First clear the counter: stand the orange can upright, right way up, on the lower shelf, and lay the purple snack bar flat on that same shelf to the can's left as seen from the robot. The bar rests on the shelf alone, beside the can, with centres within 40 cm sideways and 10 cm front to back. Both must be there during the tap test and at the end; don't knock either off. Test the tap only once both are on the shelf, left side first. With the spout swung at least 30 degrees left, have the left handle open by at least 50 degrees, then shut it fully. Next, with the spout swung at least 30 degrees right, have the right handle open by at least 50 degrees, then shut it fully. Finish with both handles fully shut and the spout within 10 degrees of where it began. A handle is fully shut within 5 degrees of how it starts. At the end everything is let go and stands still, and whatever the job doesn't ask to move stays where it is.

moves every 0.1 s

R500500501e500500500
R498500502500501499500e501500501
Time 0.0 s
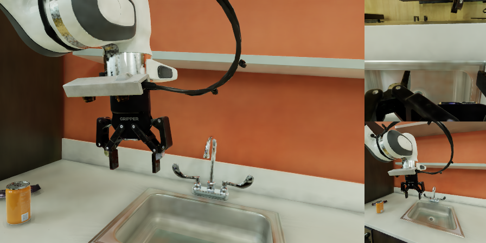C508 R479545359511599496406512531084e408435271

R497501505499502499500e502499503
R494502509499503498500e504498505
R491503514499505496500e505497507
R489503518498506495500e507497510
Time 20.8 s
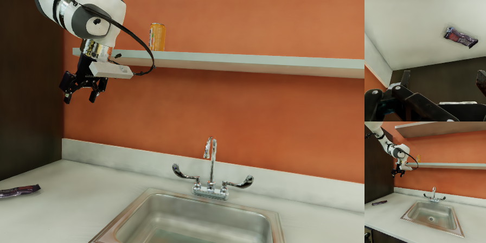C508 R414523444462589525450503413084e418434315

R468543498499479502500
R469541499500479502500
R468541500500479502500
R467541501500479502500
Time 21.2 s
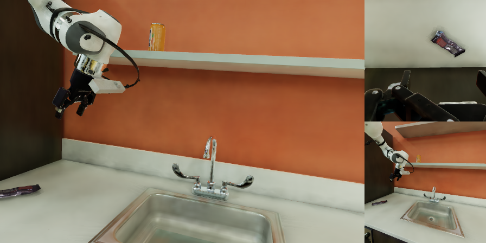C508 R406535443458589515471503404084e411437323

R468541501499479502500
R469541501499479502500
R471541502499479502500
R471541502500479503500
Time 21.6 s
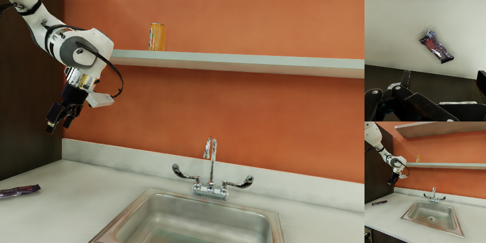C508 R397547443457590503495501400084e405442332

R471541502500479503500
R471540502500480503500
R470540502500480503500
R470539503500480503500
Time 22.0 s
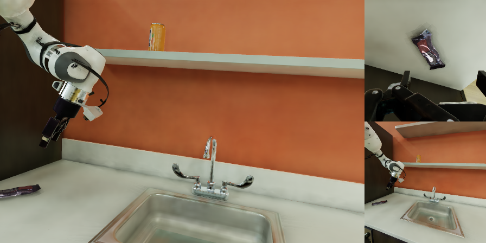C508 R389559442458590492518500402084e400448341

R469539503500480503500
R470538503499480503500
R478527503499486503500
R481524503500488503500
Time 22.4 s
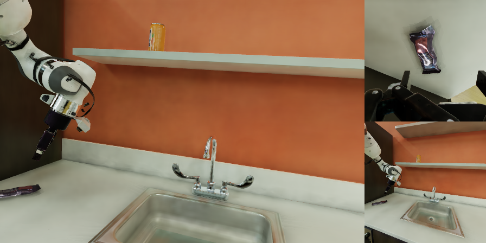C508 R381570442460590483538499407084e396455348

R484521503500488503500
R484519501500489503500
R488515501499492503500
R490513500499493502500
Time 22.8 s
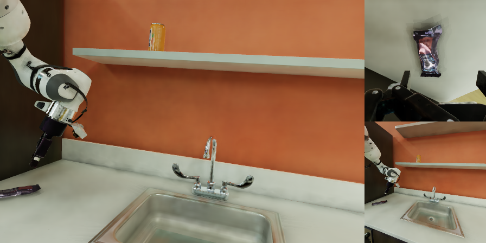C508 R377576443461590479548500412084e394459352

R491511500500493502500
R492509500500494501500
R493508499500495501500
R493507499499495501500
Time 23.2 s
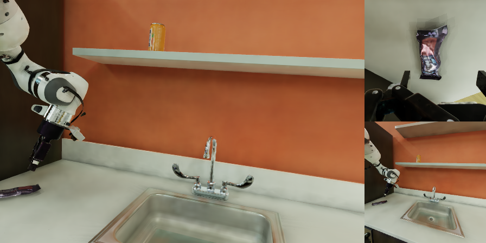C508 R375579443463590476553500415084e393462354

R494507499499495501500
R494507499499496501500
R495506499499497501500
R497504499
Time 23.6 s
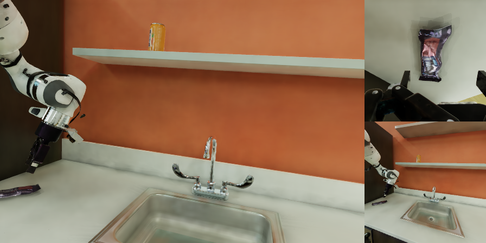C508 R374581443464590474557499418084e392464355

R498501499
hold
R499499499
R499499498
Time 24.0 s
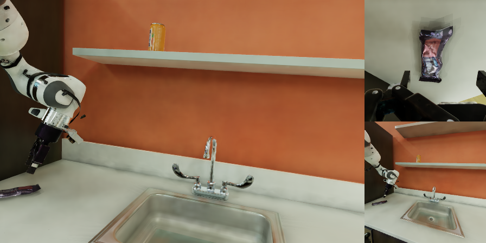C508 R373582443464590474557499418084e392464356

R499499498
R499499498
R499498498
R499498498
